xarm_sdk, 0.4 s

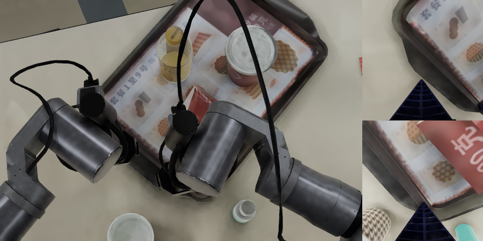R 295 -49 26, 4 15 -99, 7 -99 -15, 0. L 374 77 26, 12 -10 -99, -7 -99 9, 0. Camera 149 -7 1120, 24 -5 -97, -20 -98 0
right.set_servo_cartesian([295.1, -49.0, 25.7, -171.3, -2.8, 3.6])
right.set_gripper_position(0)
left.set_servo_cartesian([374.1, 76.6, 25.7, 174.6, -7.4, -3.6])
left.set_gripper_position(0)

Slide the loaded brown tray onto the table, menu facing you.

right.set_servo_cartesian([301.3, -5.9, 25.5, -168.5, -5.9, 1.2])
left.set_servo_cartesian([418.6, 86.7, 26.9, 170.5, -7.3, -0.8])
